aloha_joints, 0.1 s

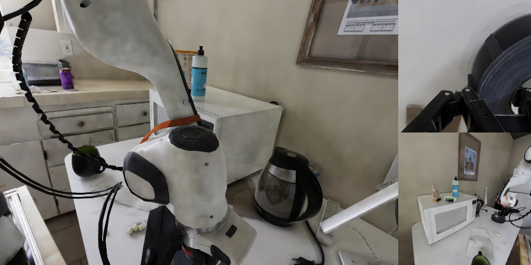R joints -35 20 -13 -144 37 171 -40, 289 -391 55, 10 -10 -99, 69 72 -1, 44. Camera 65 -519 502, 71 59 -38, 66 -75 8
[-0.604, 0.357, -0.231, -2.507, 0.639, 2.986, -0.690, 0.49]

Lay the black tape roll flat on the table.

[-0.668, 0.392, -0.155, -2.471, 0.702, 3.027, -0.747, 0.04]
